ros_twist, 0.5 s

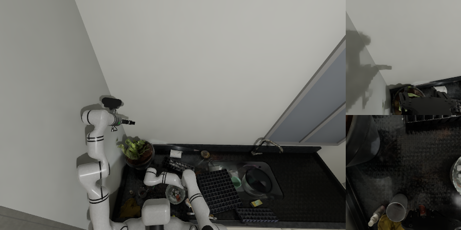R 275 102 118, 4 11 -99, -37 -92 -12, 17. L 523 225 592, 61 -7 -79, -16 -99 -3, 62. Camera -53 -57 1255, 70 1 -72, 2 -100 1

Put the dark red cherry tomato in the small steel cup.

right_twist: {linear: {x: 0.002, y: 0.019, z: 0.001}, angular: {x: 0.01, y: 0.00, z: -0.15}}
right_gripper: {position: 0.016}
left_twist: {linear: {x: 0.000, y: 0.000, z: 0.000}, angular: {x: 0.00, y: 0.00, z: 0.00}}
left_gripper: {position: 0.062}
